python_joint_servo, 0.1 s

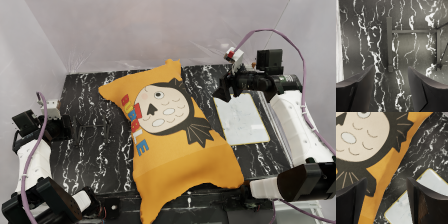R joints 0 81 84 -45 -40 -28, 358 -203 290, 56 65 -51, 75 -66 -1, 66. L joints 33 69 46 -24 24 22, 292 427 133, 75 0 -67, 1 -100 1, 52. Camera -102 18 841, 55 -3 -84, -5 -100 0
right.servo_j([0.004, 1.408, 1.471, -0.786, -0.699, -0.494])
right.gripper.move(0.066)
left.servo_j([0.576, 1.209, 0.807, -0.417, 0.417, 0.392])
left.gripper.move(0.052)

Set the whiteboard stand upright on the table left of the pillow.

right.gripper.move(0.067)
left.servo_j([0.577, 1.189, 0.837, -0.460, 0.421, 0.396])
left.gripper.move(0.053)
